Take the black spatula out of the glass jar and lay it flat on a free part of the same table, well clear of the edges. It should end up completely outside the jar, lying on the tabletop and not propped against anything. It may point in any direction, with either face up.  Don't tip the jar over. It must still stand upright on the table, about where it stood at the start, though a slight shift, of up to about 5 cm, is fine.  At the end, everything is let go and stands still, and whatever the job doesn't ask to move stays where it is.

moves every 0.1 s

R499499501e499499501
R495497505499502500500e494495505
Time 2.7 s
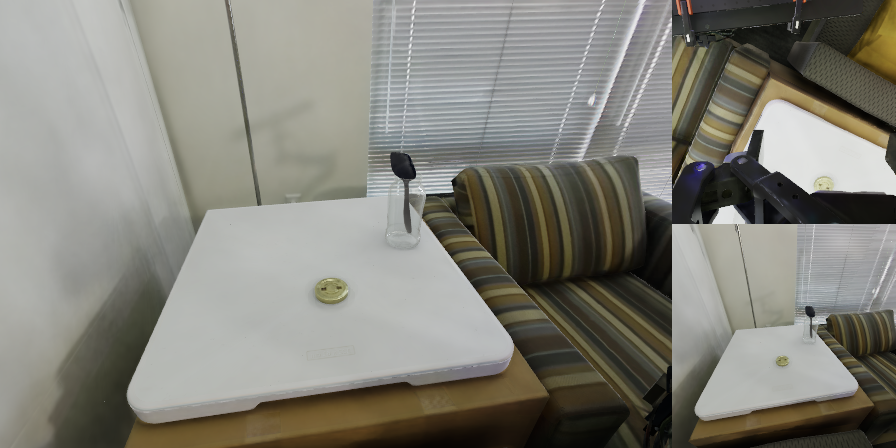C530 R581492309495600493416492446087e672432232

R489493510498504500500e488489511
R481489518497507500500e478483519
R472484528495510501500e468476528
R463482538494513501500e457470538
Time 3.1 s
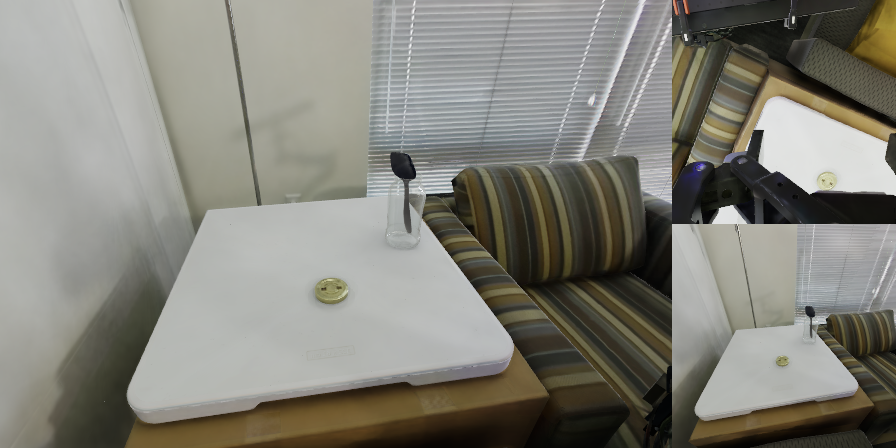C530 R578490312495600492414491451087e668429236

R456482548492516501500e448467548
R450485558490519501500e440467558
R445489567489521501500e433470568
R442495575489522500500e428476576
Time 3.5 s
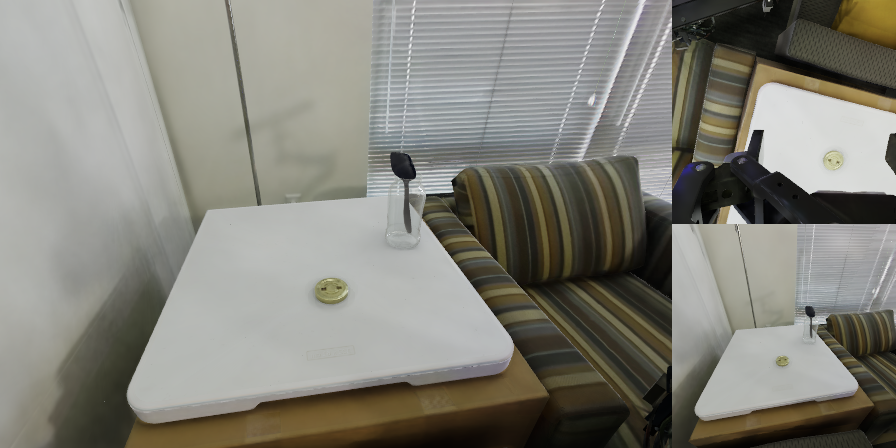C530 R567486327491599486407487467087e655422249

R441502583488523499500e425483583
R441511589488525499500e424493589
R442520595488526499500e425504594
R445530599488526498500e427515597
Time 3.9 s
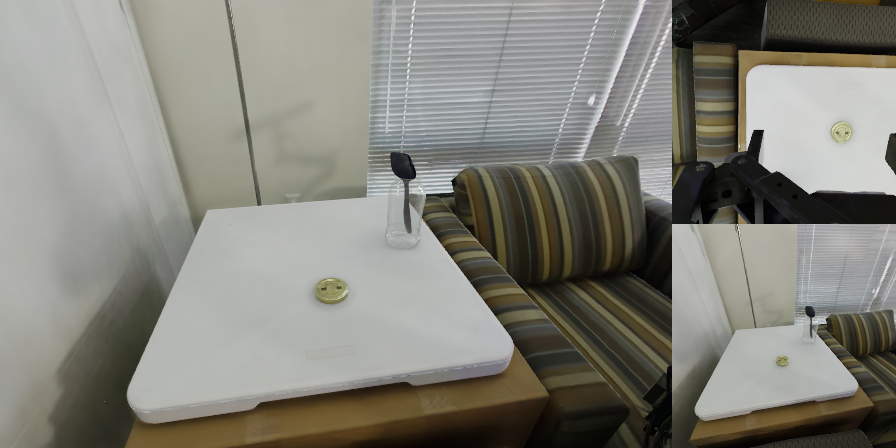C530 R554490350488597479401486491087e637419271

R449539601489526498500e431527598
R453548601489526498500e435538597
R459556598490526498500e442548593
R465562593490526497500e448556589
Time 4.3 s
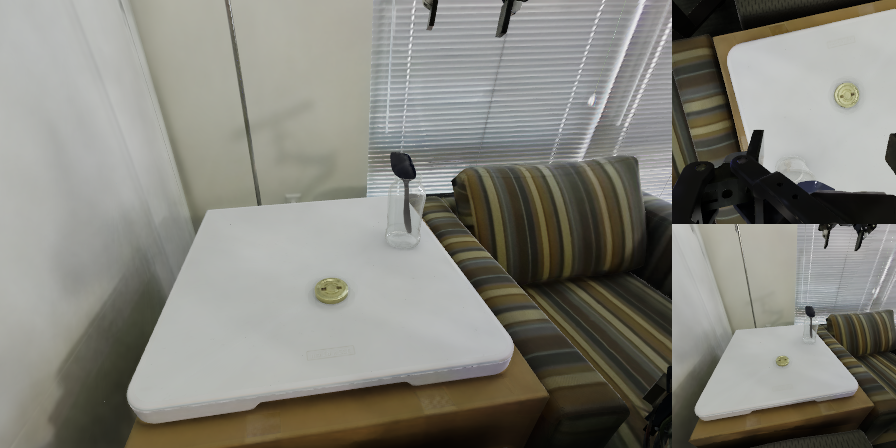C530 R544506377485595472402490518087e620427296

R471567588491525497500e455563583
R476569581492523497500e462567575
R481569573493522497500e469569567
R485566564494520498500e475569559
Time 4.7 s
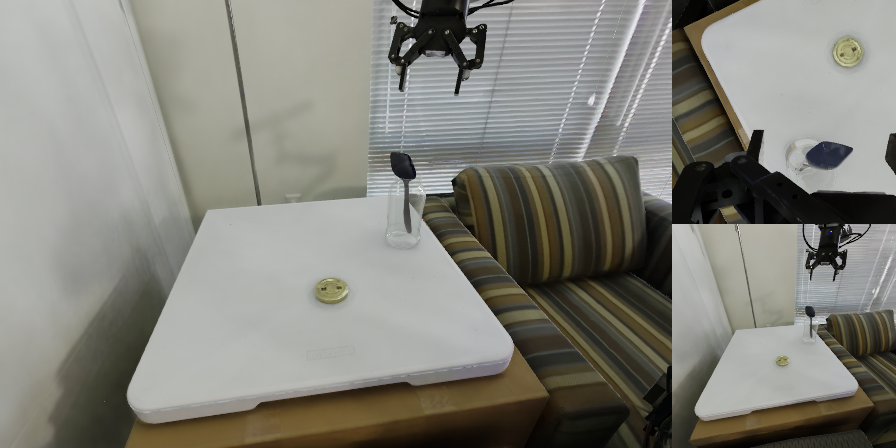C530 R541528398483593468408497539087e611443316

R488561555495518498500e481566550
R491554547496516499500e486560541
R492544539496514499500e489553533
R493533531497511500500e492544525
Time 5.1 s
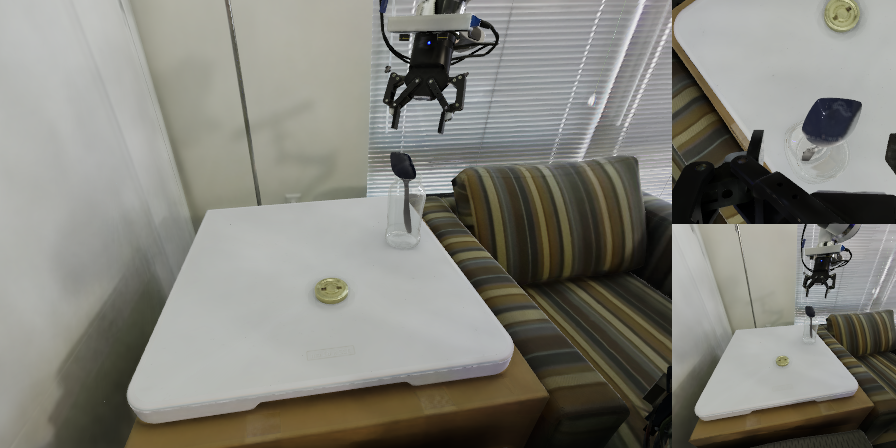C530 R540546409481592466415501552087e607458327

R493520523498508500500e495533518
R493507515499505500500e497521511
R494498509499504501500
R495494505
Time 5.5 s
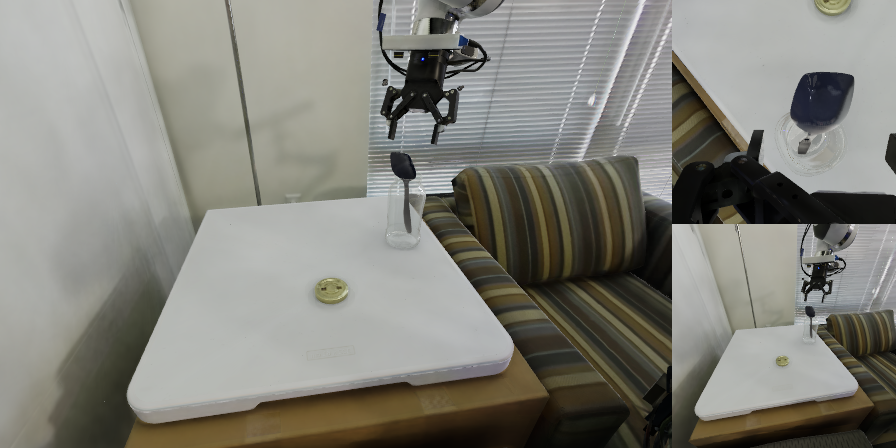C530 R540551413480592467417502555087e606464331

R496493502
R497494501
R497495501
R498496500
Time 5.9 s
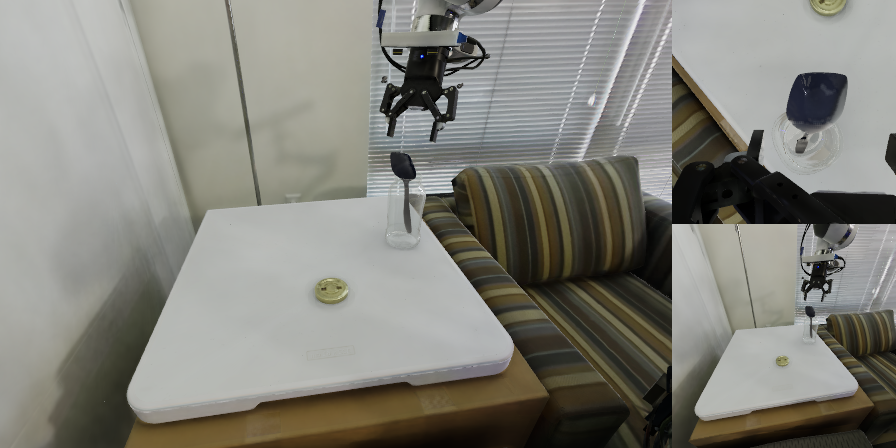C530 R539550414479592467418502556087e606464331

R499497500
hold
hold
hold
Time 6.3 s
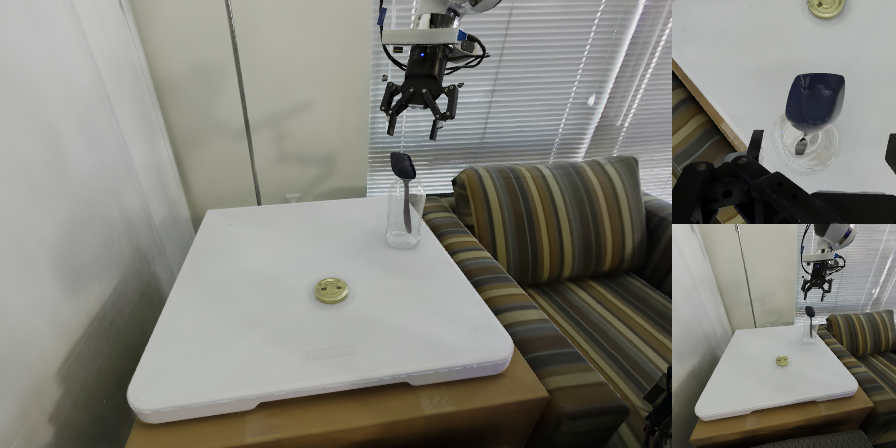C530 R539549414478592466418502557087e606465331

hold
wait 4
R497511494
R494521489
R495521489
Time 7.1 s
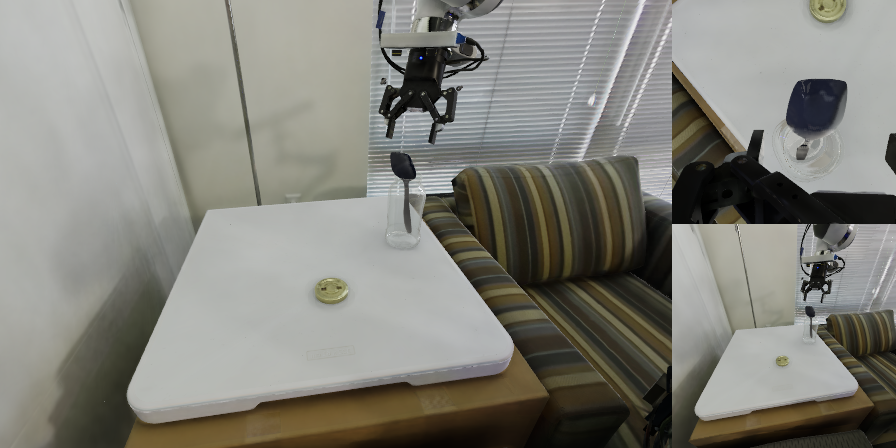C530 R538551412479591465418503557087e606465331

R493526489502501500500
R493525491503501501500
R494524491503501501500
R495521491503501501500
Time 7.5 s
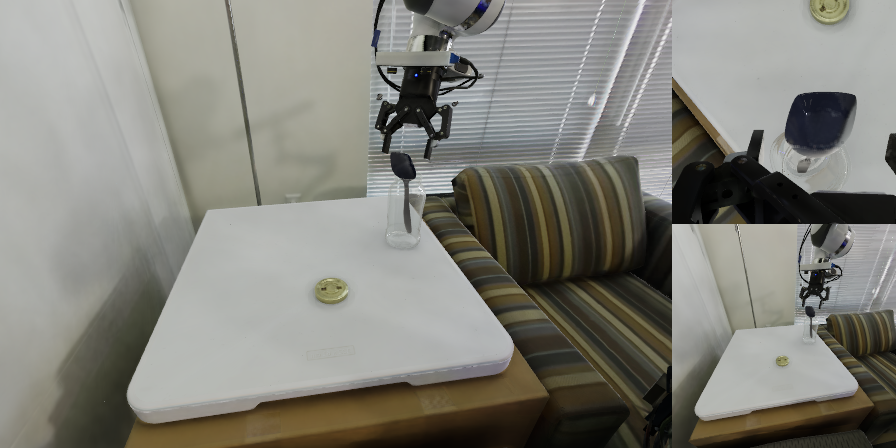C530 R536558410478591464418503558087e605466331

R497517493503500501500
R498513494503500501490
R499511495503500500490
R499510495503499500492
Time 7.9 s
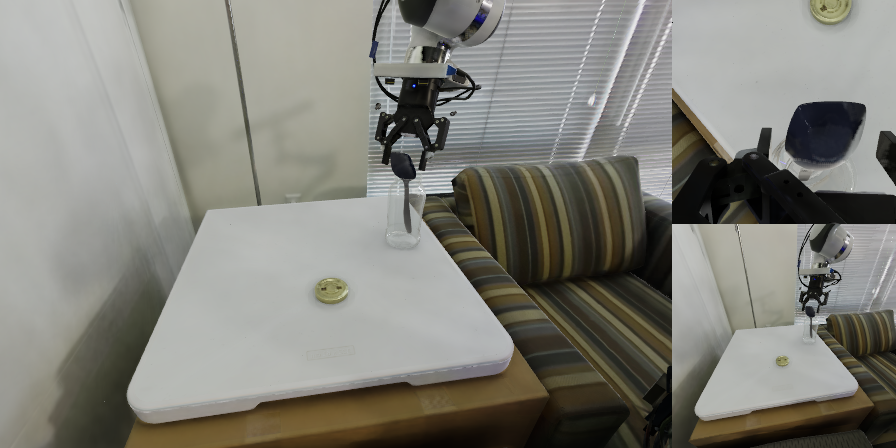C530 R535562408478591464419503558077e604466331

R498511496503499501500
R498511496503499501500
R499509497504499501500
R499507498504499501460
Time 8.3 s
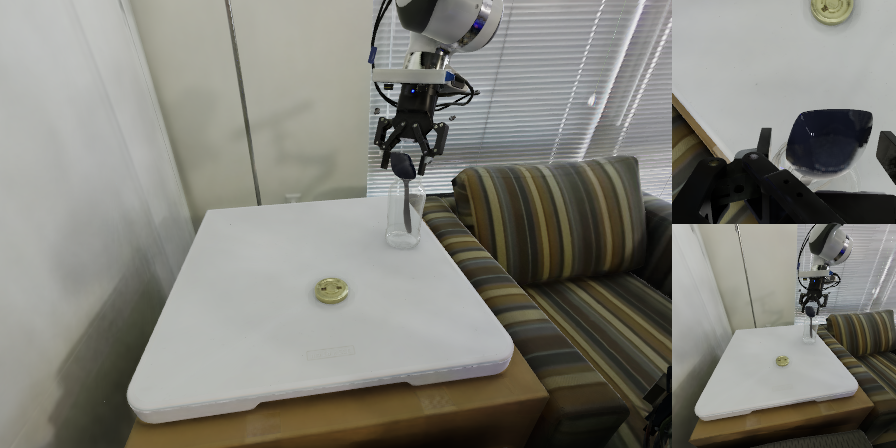C530 R535564407478591464419503558076e604466330

R500505499503499501460
R500503499503499501460
R501502500503499501460
R501502500503499501460
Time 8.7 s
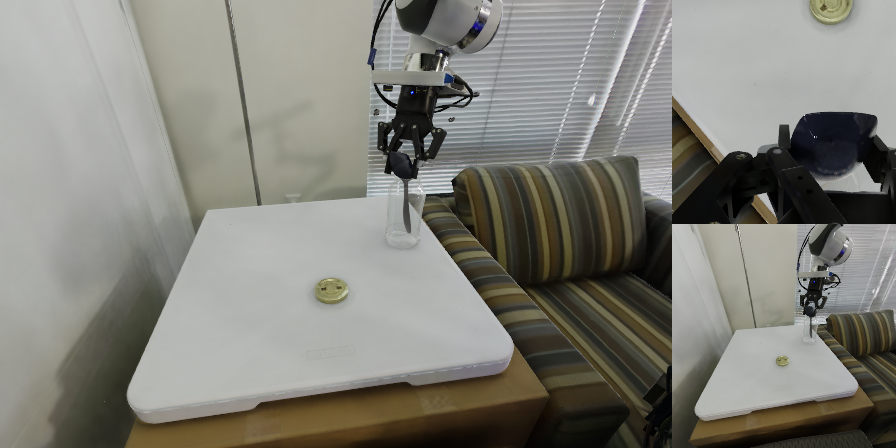C530 R534565407477591465419502559054e604465330

R501502499503499500460
R502502498502499500460
R503502497
R503502497
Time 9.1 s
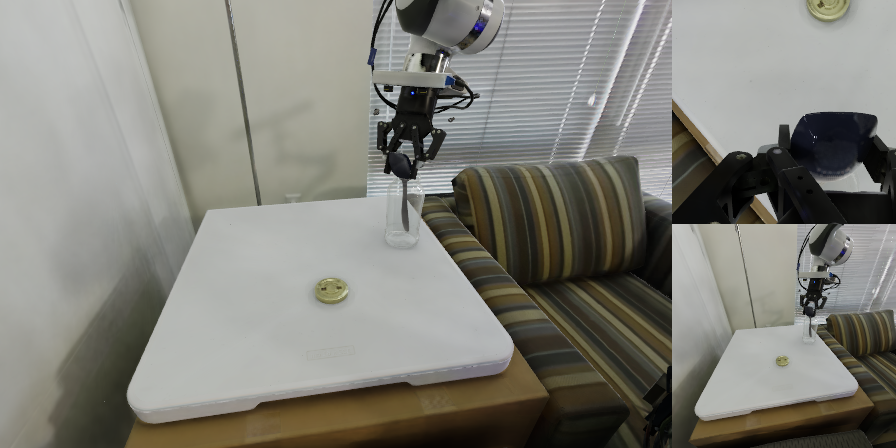C530 R534565407477592467419500558054e604464329

R503501498
R502501498
R502501499
hold
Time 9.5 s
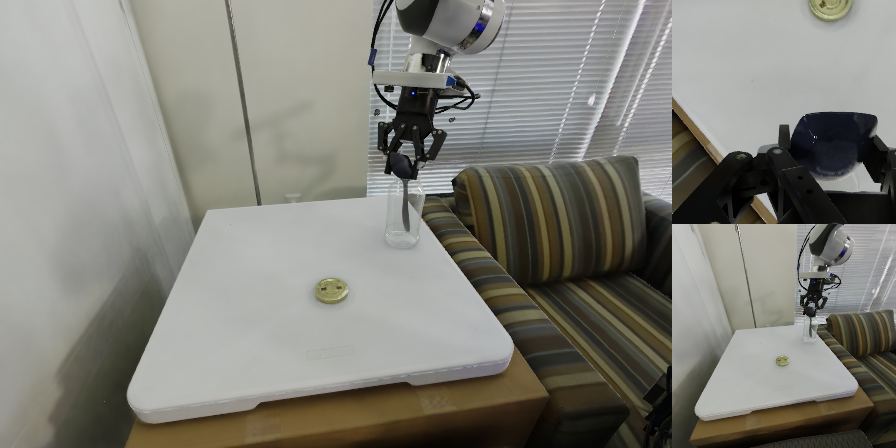C530 R534565407477592467418500558054e604463329

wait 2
R500491498
R499482497
R497460493
R495439490
R493422488
R492414487
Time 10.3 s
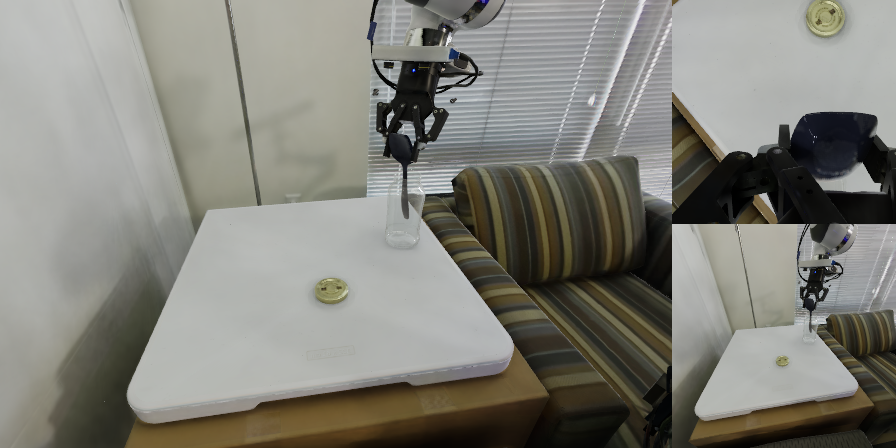C530 R533552405477591467418500557054e604458326

R493414487
R494418488
R494421489
R494422491
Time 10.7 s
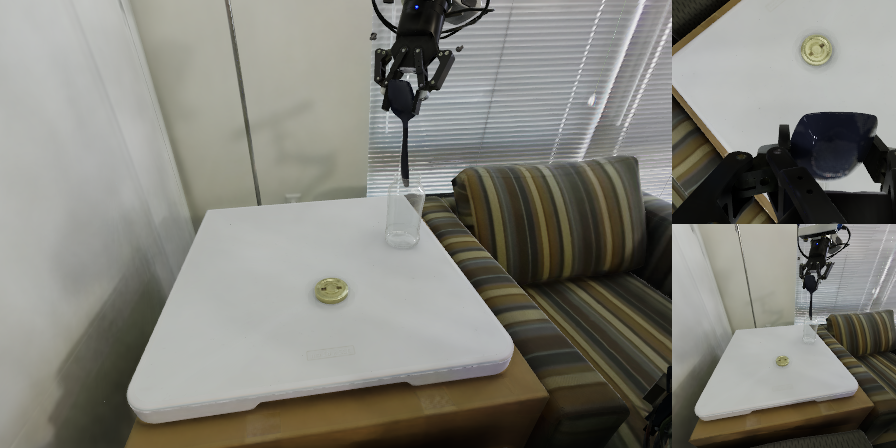C530 R530529400476591466418499557054e606450321

R497444495500501497490
R499466500501501497490
R501485503501501497490
R502495504500501497490
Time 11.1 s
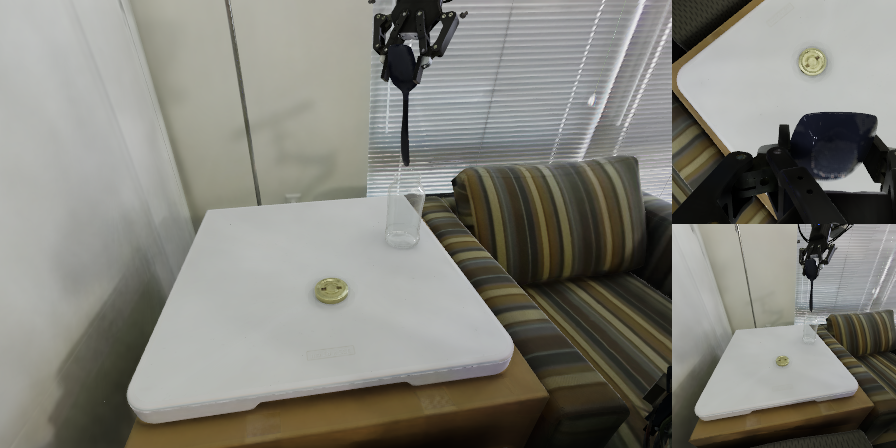C530 R529518399475591466418499557054e607448319

R501496504500501497490
R501496504500501497490
R500496505
R498496505
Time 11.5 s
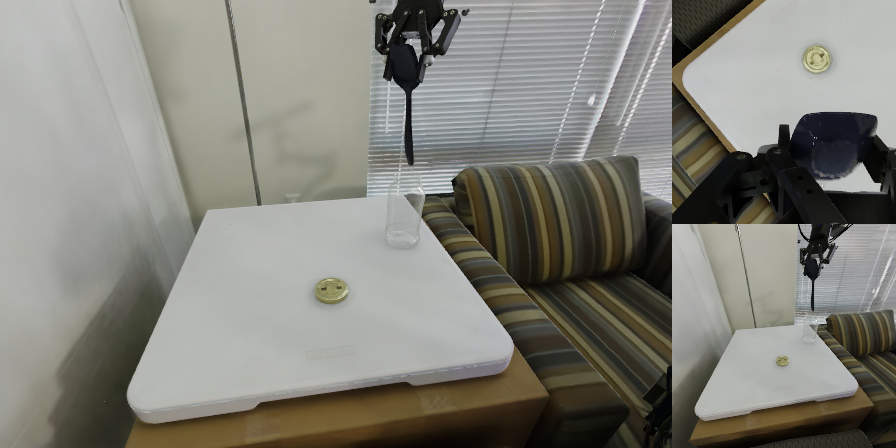C530 R530518399477591466418501558054e607448319

R497497504
R497499502
R498500501
hold
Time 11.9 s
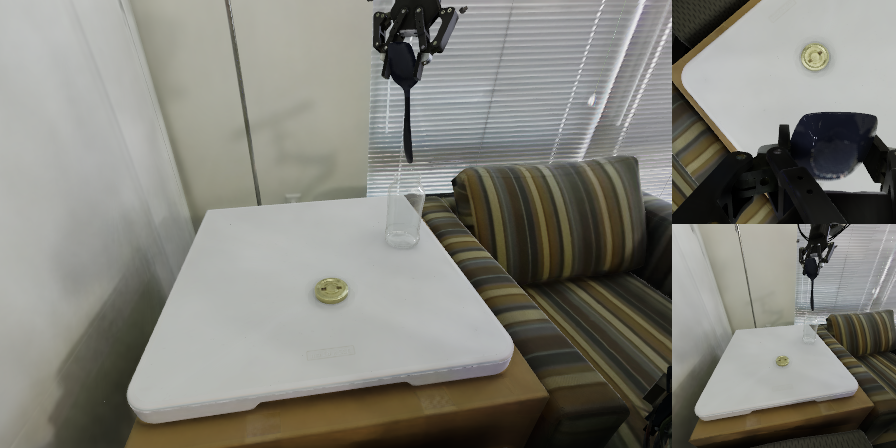C530 R529518400478592467418501558054e607449320

hold
hold
hold
hold
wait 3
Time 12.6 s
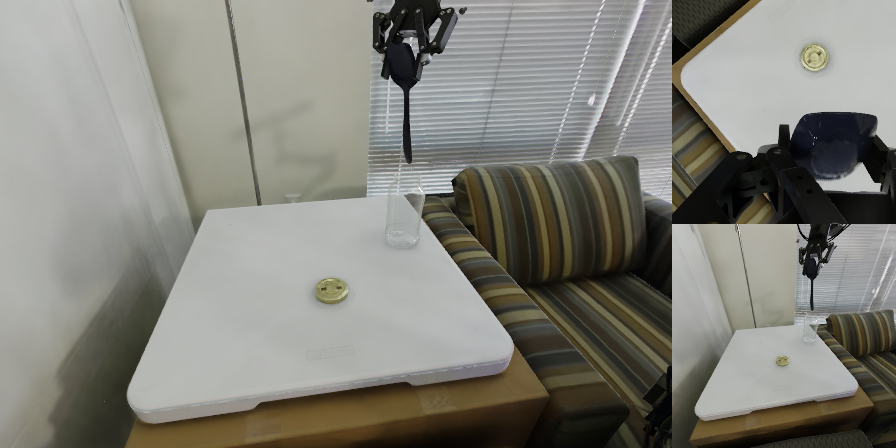C530 R529518400477592467418501558054e606449320

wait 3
R491501493504497499490
R482503488508494499490
R470506482513491499490
R462508478517488499490
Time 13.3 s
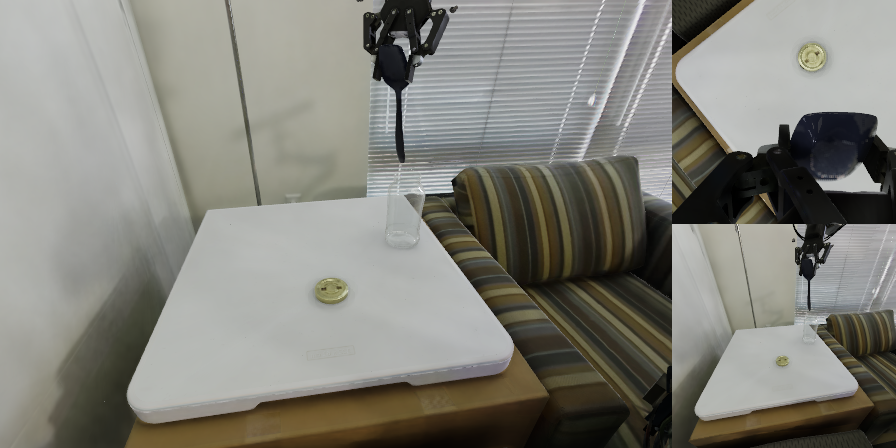C530 R524518398480594471416499554054e605449318

R466508478516488499490
R467509477517487499490
R469510479518487500490
R474510483516488500490
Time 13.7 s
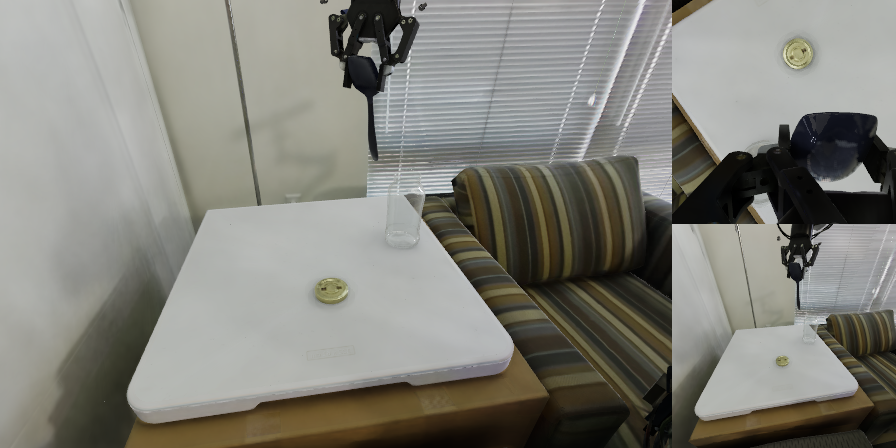C530 R512521391485598484410494543054e600446312

R473512481517488500490
R471513480517487500490
R475512483516488500490
R473513481516487500490
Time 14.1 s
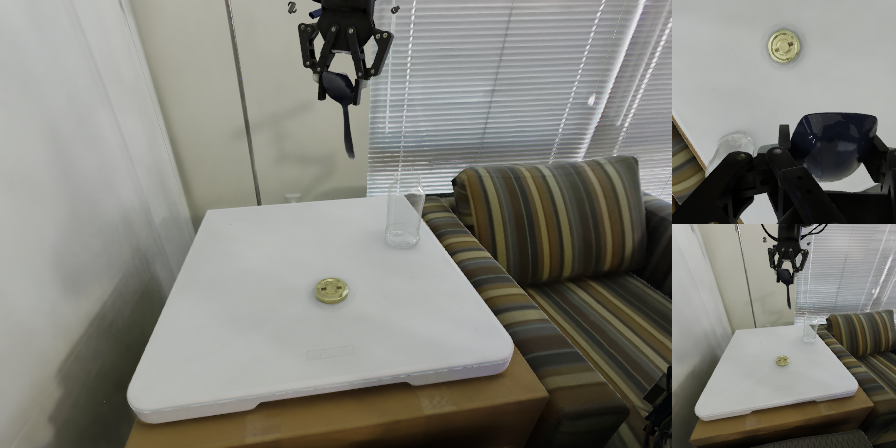C530 R502525386488599497406490531054e597444306

R471515481517486500490
R475513484516488500490
R473516482516487500490
R472518482517487500490
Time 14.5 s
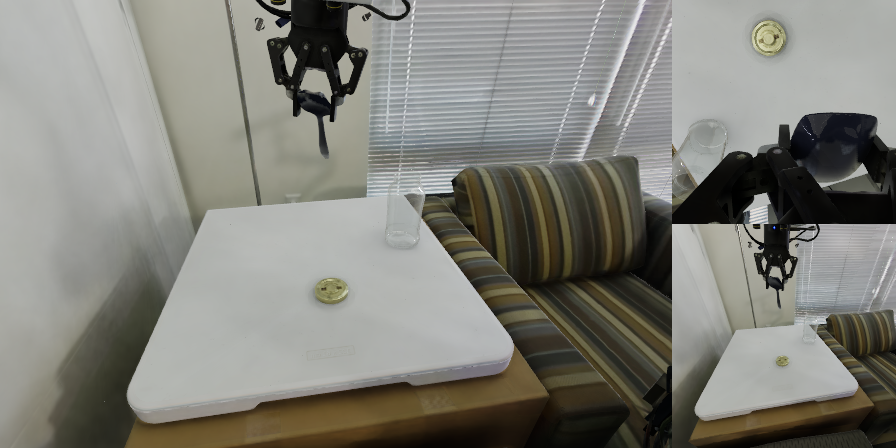C530 R493529380489599510402488517054e594444302

R476517486516489500490
R475521485516489500490
R473525486517488500490
R476524490516490500490
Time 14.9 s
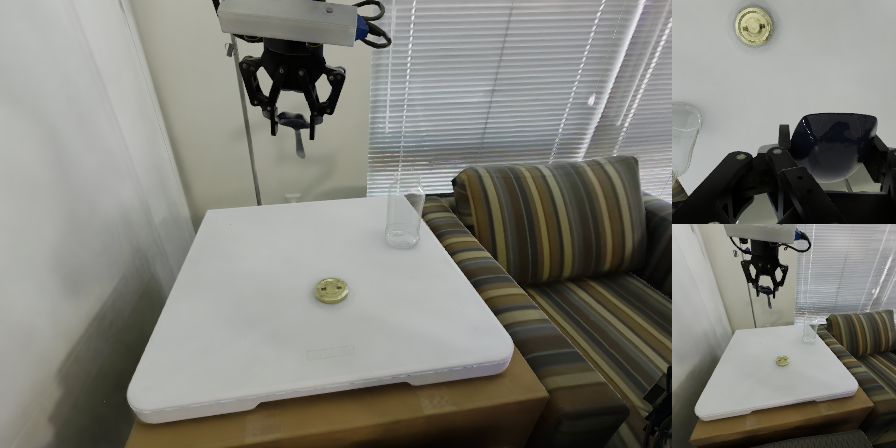C530 R485535375489597523401488504054e590444297

R474530490517489500490
R473533490517488500490
R476530492515489501490
R476534492516488500490
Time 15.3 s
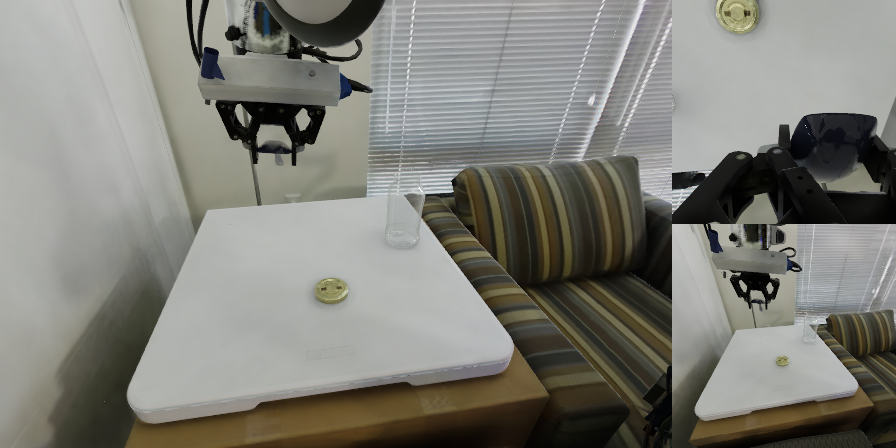C530 R477544371488592536401490491054e585447294

R476536493517487500490
R479533494516488500490
R479537493515489501490
R480539493515489501490
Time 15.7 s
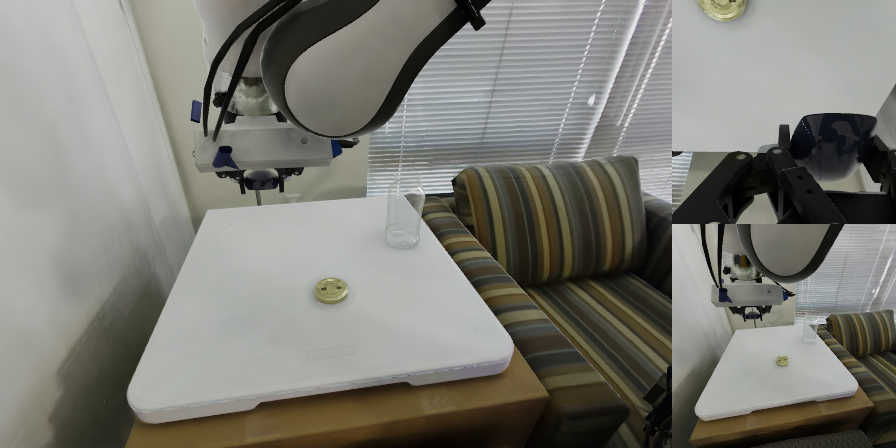C530 R472554368485587548402494480053e579452290

R480541494515488501490
R481544494513489500490
R482546494511490500490
R482546495511491501490
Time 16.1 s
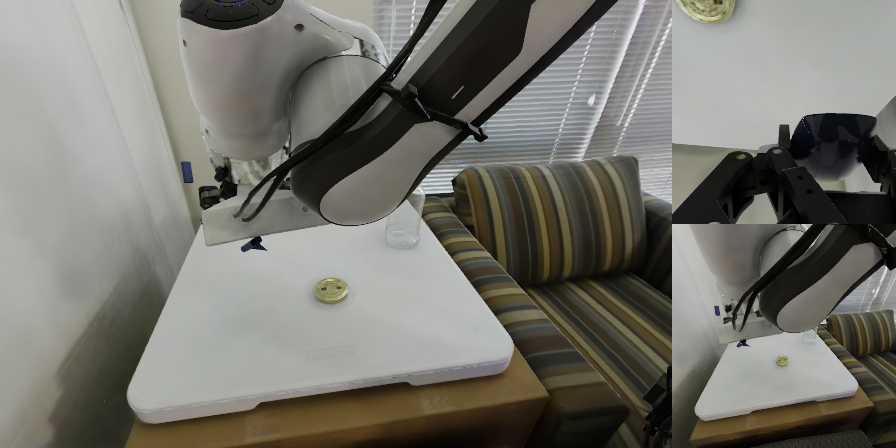C530 R469567365482581556404499471053e573460287

R482533499509492502490
R482534500507493502490
R482536500505494502490
R483541500505495502490
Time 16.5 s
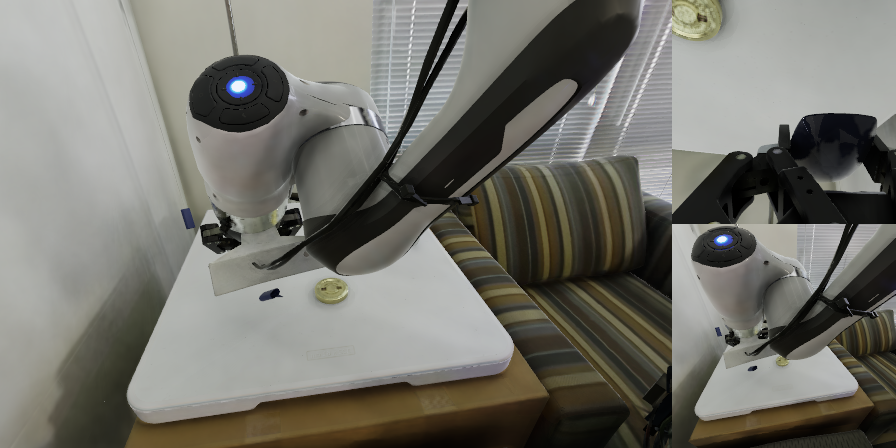C530 R467579364480579559405500467053e568468285

R484533501504496502490
R484536500504496502490
R484537500503496502490
R485538500503496502490
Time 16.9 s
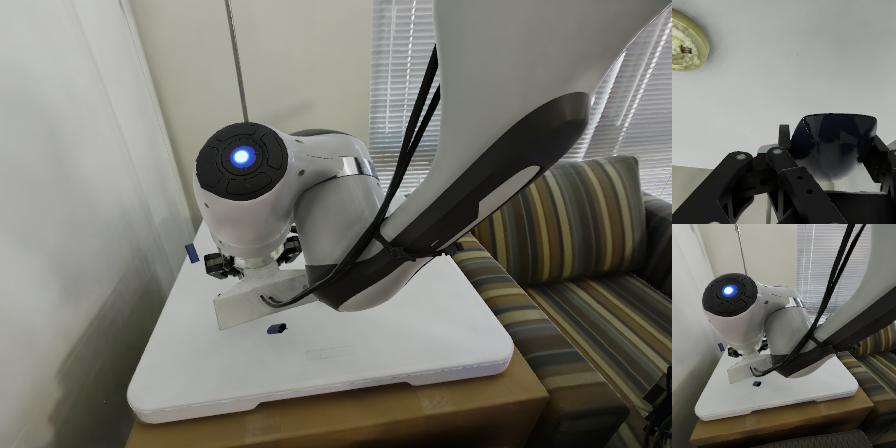C530 R466589364480578559406501467053e565476285

R486532500503496503490
R486529501502496503490
R486524501502496503490
R487520501502496502490
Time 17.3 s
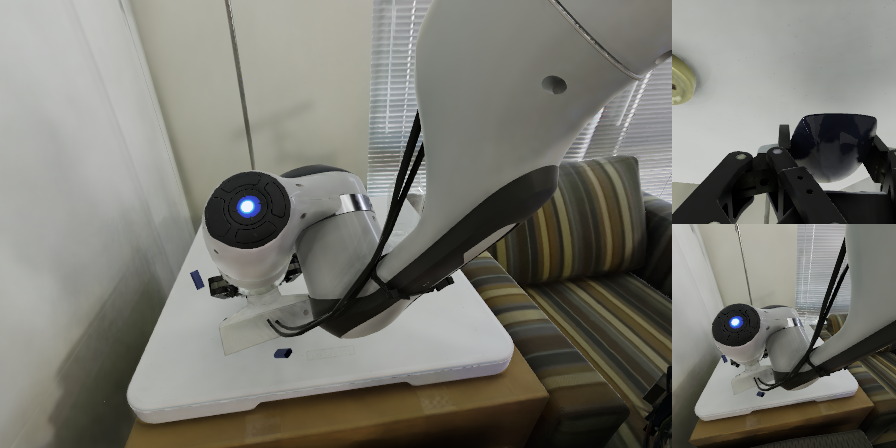C530 R465600364480578560406501467053e563485285

R488517501502497502490
R489515501502497502490
R489512501501497503490
R490511501501497502490
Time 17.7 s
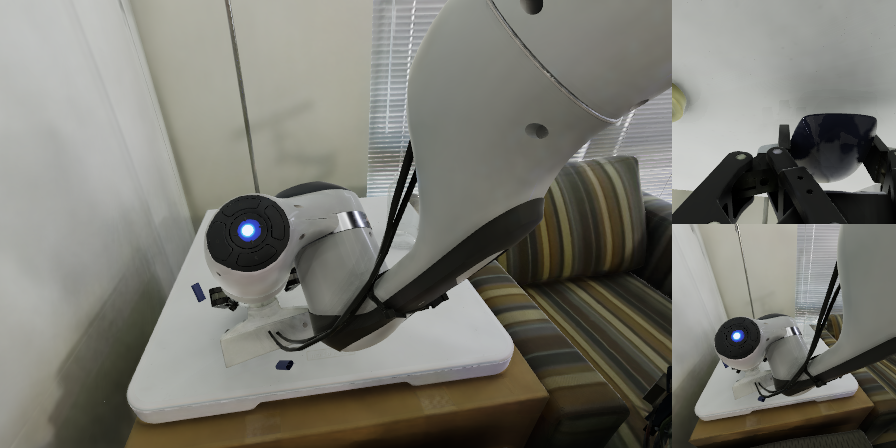C530 R465604364480577560406502467053e563489285

R490510501501497502490
R491510501501497502490
R492510502501497502490
R492507502501497502490
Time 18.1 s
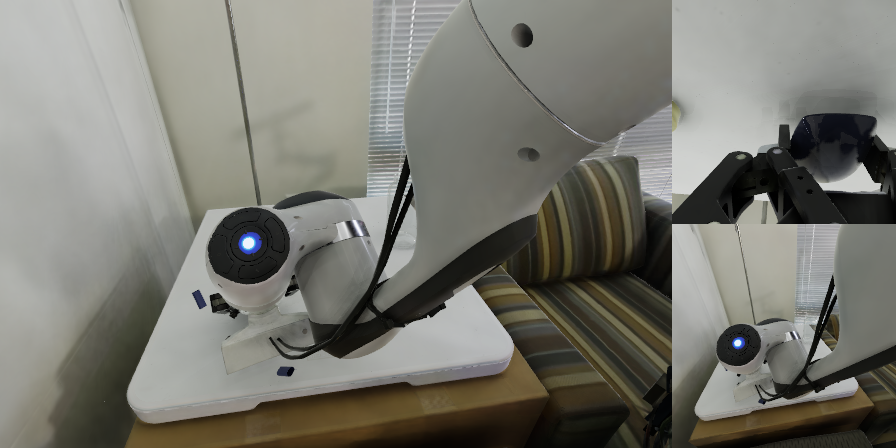C530 R464607364480577561406502466053e562492286

R492504501500497502490
R491502501500497503490
R492500501500497503490
R492500501500497502490
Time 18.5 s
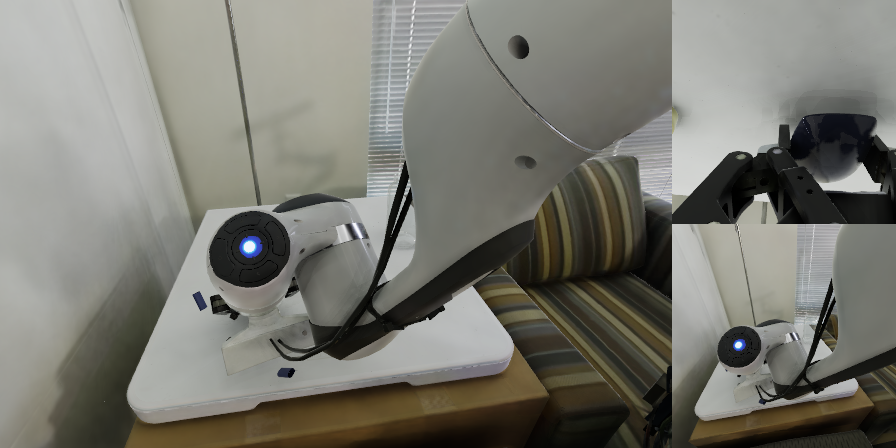C530 R464607364480577561406502466053e562493286

R493501500500497502490
R494501500
R496502500
R497501499
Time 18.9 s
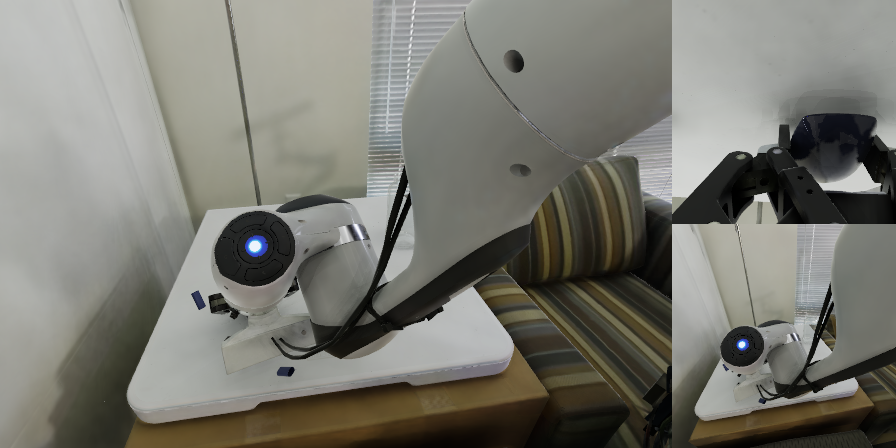C530 R462608364477576560406499465053e562494286

hold
hold
hold
hold
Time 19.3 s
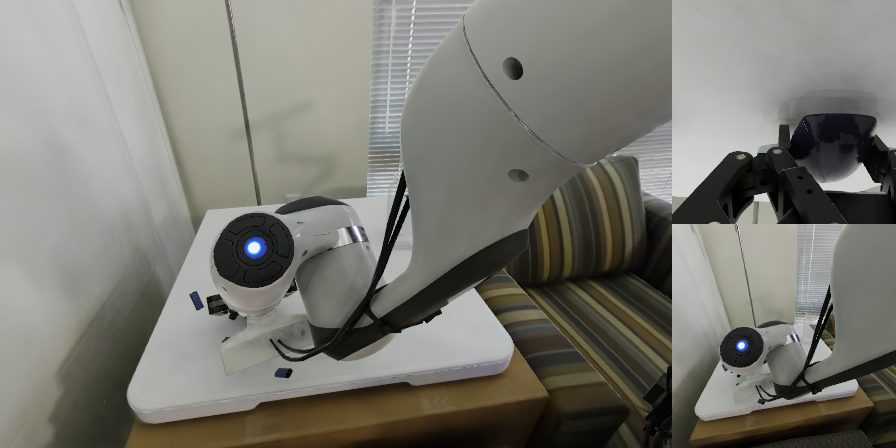C530 R462608364476576560407500464053e562494286

hold
R502500501
R502500501
R502500501
R502500500
R502500500
R502500500500501500534
R502499500500501500534
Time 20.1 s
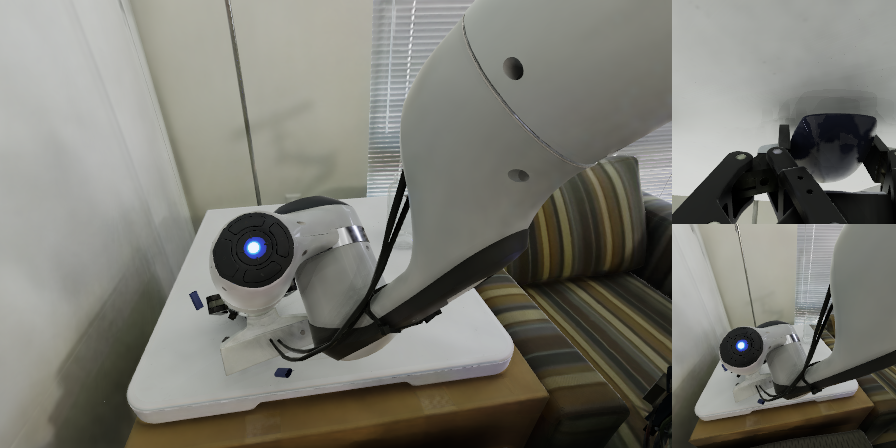C530 R462608364476576560407500463057e562494286

R503491498500501500534
R504484495500501500526
R506462489500501500517
R509442482499501500507
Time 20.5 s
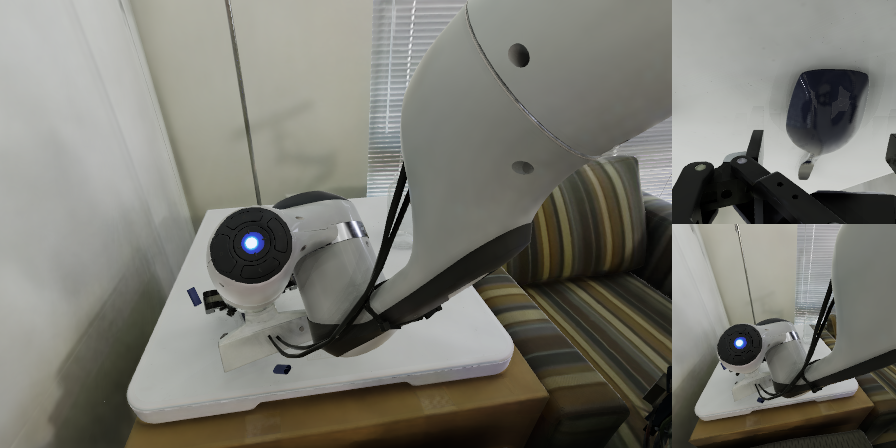C530 R461604364476575561407500463088e562491284

R513425477
R517417474
R520439478
R522464483498501497500
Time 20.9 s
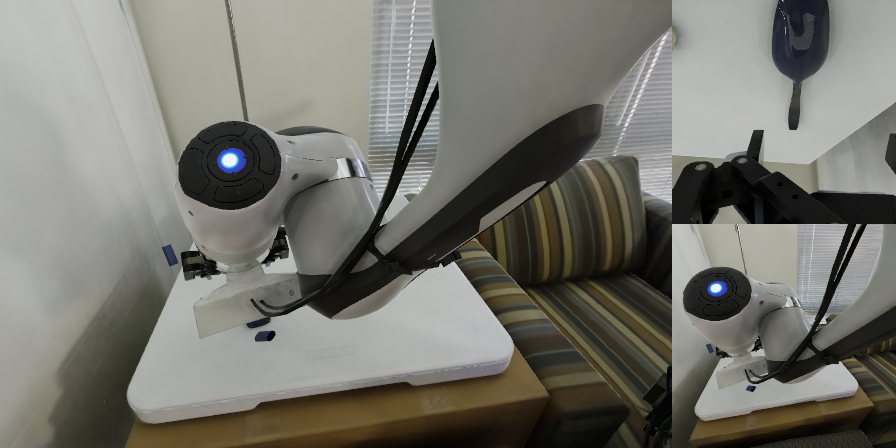C530 R460583359474575561407497464087e564476279

R521486489499501496500
R517498493499500496500
R513500496500500497500
R509498496
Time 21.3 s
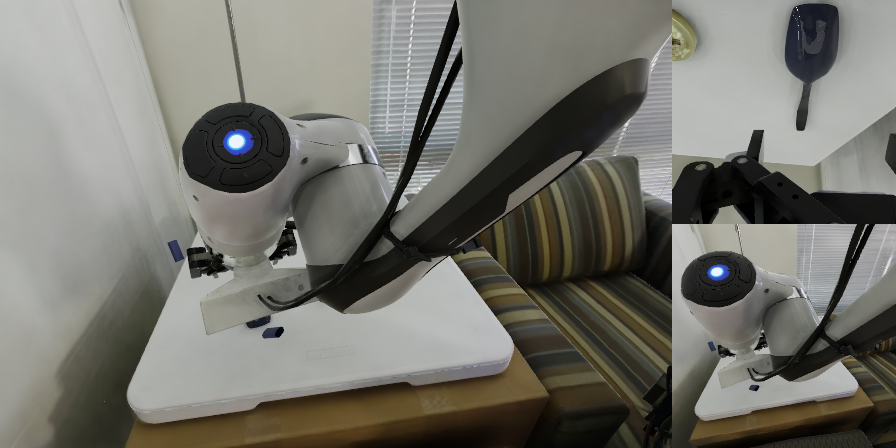C530 R464582358476576560407499464087e566471278

R506495496
R503494496
R502495497
R501498499
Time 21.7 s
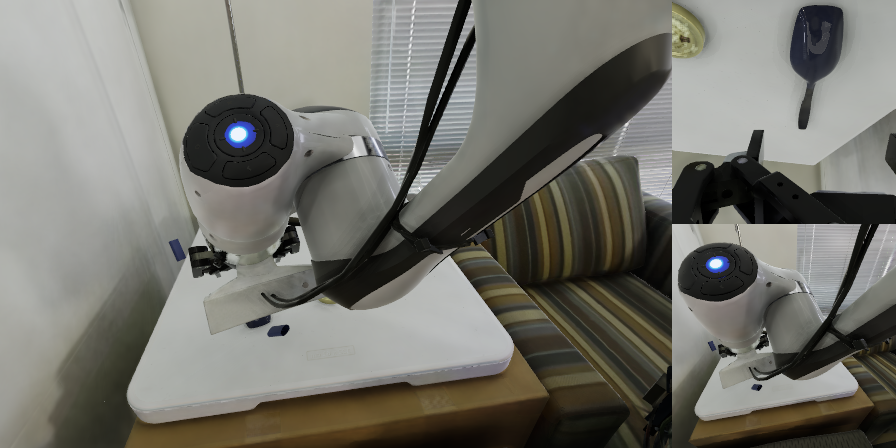C530 R465581357476576560407500463087e566469278

hold
R499503501
R499503501
R498502501
